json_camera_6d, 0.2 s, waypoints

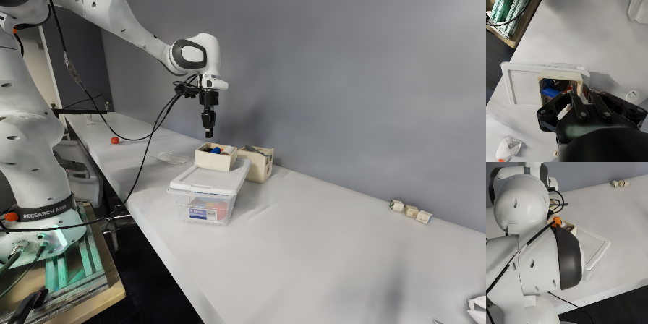R -138 -113 758, -4 96 28, 8 -28 96, 24. Camera 370, 5 -95 -32
{"arm": {"position": [-0.138, -0.113, 0.758], "rotation": [-0.996, -0.064, 0.060, 0.076, -0.280, 0.957], "gripper": 0.024}}

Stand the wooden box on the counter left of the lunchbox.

{"arm": {"position": [-0.121, -0.115, 0.763], "rotation": [-0.989, -0.085, 0.117, 0.137, -0.300, 0.944], "gripper": 0.024}}
